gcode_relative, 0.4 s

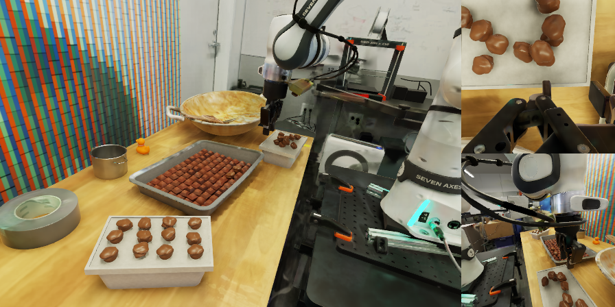R 432 -143 113, -1 -2 -100, 6 100 -2, 42. Camera 213 680 414, 35 -83 -43, -90 -43 9

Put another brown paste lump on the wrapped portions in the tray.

G91 G1 X-9.1 Y-45.9 Z-0.5 A-0.3 B0.0 C-3.1 S41.1
